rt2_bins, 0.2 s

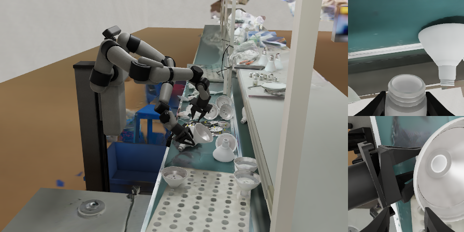R 427 -116 267, -29 23 -93, 92 -20 -34, 28. L 414 -93 130, 75 9 -66, 2 99 15, 32. Camera 482 -1755 879, -9 93 -34, 100 10 0

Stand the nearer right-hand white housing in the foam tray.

0 129 129 128 128 127 129 172 126 126 128 127 127 131 255
